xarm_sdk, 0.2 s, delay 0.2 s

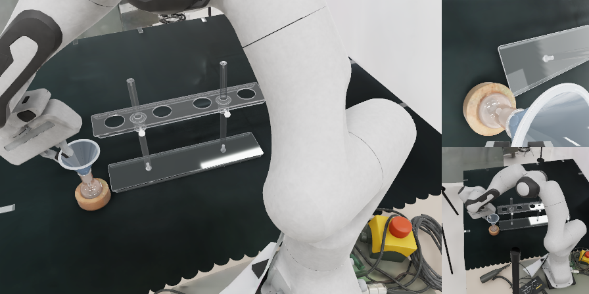R 395 396 153, -18 -49 -85, -29 -80 52, 11. Camera -252 267 730, 67 -25 -70, -35 -94 0
arm.set_servo_cartesian([395.3, 396.4, 153.1, 148.7, -0.1, -20.0])
arm.set_gripper_position(121)

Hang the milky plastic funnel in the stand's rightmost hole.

arm.set_servo_cartesian([392.0, 406.0, 173.6, 144.0, -3.2, -19.9])
arm.set_gripper_position(84)
